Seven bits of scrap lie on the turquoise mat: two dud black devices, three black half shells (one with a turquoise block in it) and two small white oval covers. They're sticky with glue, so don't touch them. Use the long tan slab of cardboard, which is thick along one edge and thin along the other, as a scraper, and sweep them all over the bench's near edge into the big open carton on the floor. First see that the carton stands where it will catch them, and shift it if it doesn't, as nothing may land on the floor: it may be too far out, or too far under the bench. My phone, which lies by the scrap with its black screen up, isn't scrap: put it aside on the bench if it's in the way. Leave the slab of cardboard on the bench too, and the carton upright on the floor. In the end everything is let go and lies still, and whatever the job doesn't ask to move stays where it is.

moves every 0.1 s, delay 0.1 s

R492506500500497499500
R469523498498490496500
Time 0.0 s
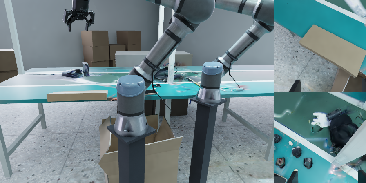C519 R569508614470588537579502561088 L425508504471588538579499562088

R436550493497479491500
R402582481495467485500
R414573481495471487500
R397598464494462483500
R424576469496471487500
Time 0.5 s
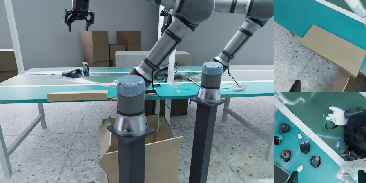C519 R547525610472593526561497579088 L425508504471588538579499562088

R411602449495462484500
R434580458496471487500
R425607436495462484500
R445583448496470487500
R443606427495462484500
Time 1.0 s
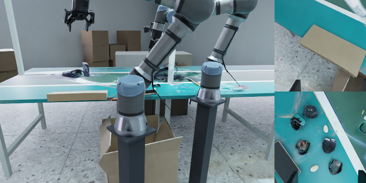C519 R524553596480597512529494595088 L425508504471588538579499562088

R460582442496471488500
R463599427495465486500
R471605419495463485500
R480584434496470488500
R488580436497471488500
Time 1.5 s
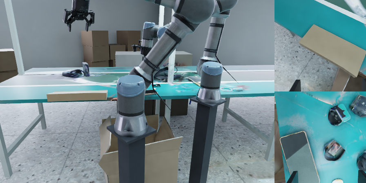C519 R512582575492600503493497600088 L425508504471588538579499562088

R494561450498477491500
R498543465498484493500
R499527478499490496500
R500515488499495498500
R500507494
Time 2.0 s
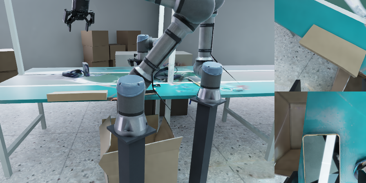C519 R510596563500600500475500597088 L425508504471588538579499562088

R500504497
R500502499
hold
hold
hold
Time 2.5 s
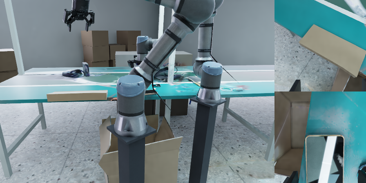C519 R510597563500600500474500596088 L425508504471588538579499562088

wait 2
R500505500
R500511499
R499517499
R499521499
R499523498
R499524498
R500525498
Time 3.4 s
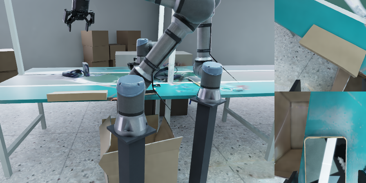C519 R510603562500600500474500596088 L425508504471588538579499562088

R500522499
R500522499
R500521500
R500518500
R500516500
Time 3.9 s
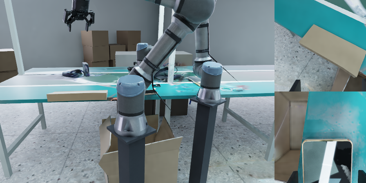C519 R510609562500600500474500596088 L425508504471588538579499562088

R500511500500500500460
R500507500500500500460
R500504500500500500460
R500502500
R500501500500500500460
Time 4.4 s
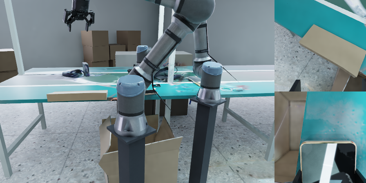C519 R510612562500600500474500596076 L425508504471588538579499562088

R500501500500500500460
R500496500500500500460
R500491500
R500485500
R500479500
R499475500
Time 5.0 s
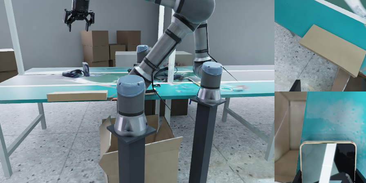C519 R510610562500600500474500596076 L425508504471588538579499562088

R499473500
R499473500
R499472500
R499472500
R499472500
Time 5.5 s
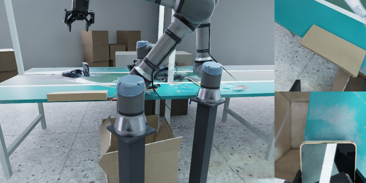C519 R510603562500600500474500596076 L425508504471588538579499562088

R499478500
R499484500
R500490500
R500494500
R500496500
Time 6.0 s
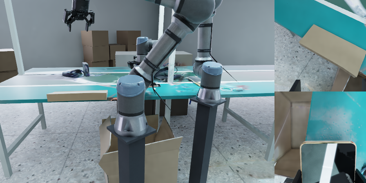C519 R510598562500600500474500596076 L425508504471588538579499562088

hold
hold
hold
hold
hold
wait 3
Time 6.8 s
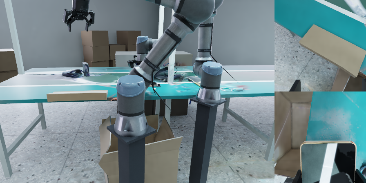C519 R510597562499600500474500596076 L425508504471588538579499562088

hold
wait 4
R509499508
R535497529500502500490
R573495555500505500490
R617495576500509500490
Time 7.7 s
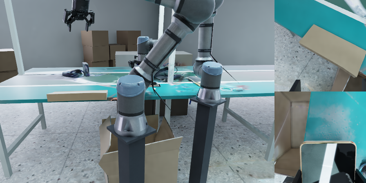C519 R515598566500600500474500597076 L425508504471588538579499562088

R604496565500508500490
R631501564500509500490
R600503543500507500490
R622508538500508500490
R633514528500509500490
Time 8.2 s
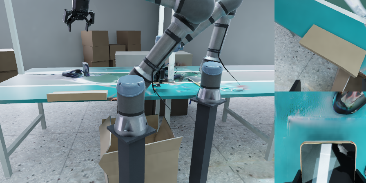C519 R549597585500600500483500598076 L425508504471588538579499562088

R608513519500507500490
R605516510500507500490
R582515503500506500490
R558511500500504500490
R537507499500503500490
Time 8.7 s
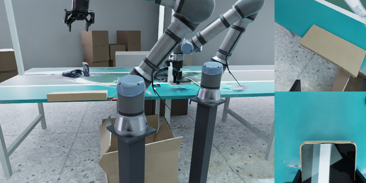C519 R580601590500600500490500599076 L425508504471588538579499562087

R520504499
R510502500
R505501500
R502500500
hold
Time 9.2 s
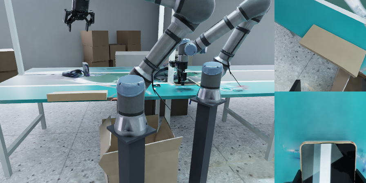C519 R585602590500600500491500600076 L425508504471588538579499562087

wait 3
R499506500
R499512500
R499518500
R500521500
R500522500
R500519500
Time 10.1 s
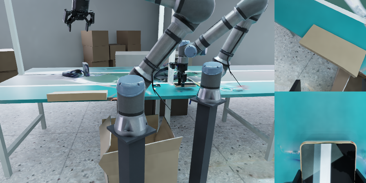C519 R585607590500600500492500600076 L425508504471588538579499562087

R500516500
R500512500
R499509500
R499505500500500500514
R499503500500500500512
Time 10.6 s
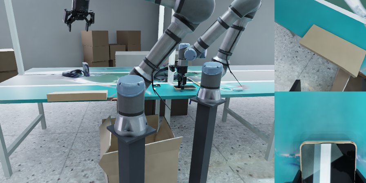C519 R585611590500600500492500600076 L425508504471588538579499562087

R500502500500500500512
R500501500500500500512
R500495500500500500508
R500489500
R499483499501500501500
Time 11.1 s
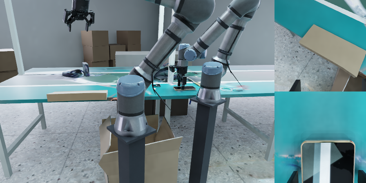C519 R585611590500600499492501600087 L425508504471588538579499562087

R497478499
R496476499502500502500
R495475498502500503500
R495474498502500503500
R495474498502500504500
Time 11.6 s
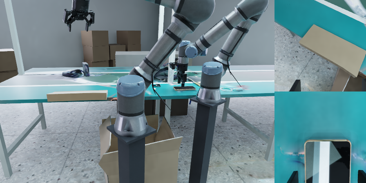C519 R584604590498600501492499600087 L425508504471588538579499562087

R495474498502500504500
R496477498502500503500
R497483498
R498489499
R499494500
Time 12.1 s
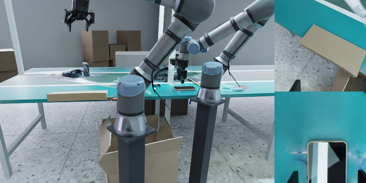C519 R583598589495600503492497600087 L425508504471588538579499562087

R499497500
R499498500
hold
hold
hold
hold
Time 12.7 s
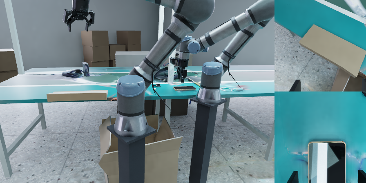C519 R583597589495600503492496600087 L425508504471588538579499562087

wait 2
R498498500
R492492498
R482483496502500499500
R470472492503501499500
R459459486505501499500
R450447478507501499500
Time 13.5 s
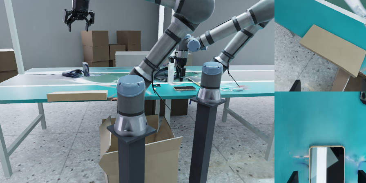C519 R578592588495600505492495600087 L425508504471588538579499562087

R445435470508501500500
R445425461509501502500
R448417453510501504500
R455411447510501506500
R464408444509501509500
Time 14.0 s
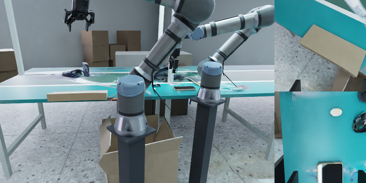C519 R561571577494599514493486599087 L425508504471588538579499562087

R474407444508501511500
R483410448507500512500
R492414455505500513500
R498422463504500513500
R502431471502500513500
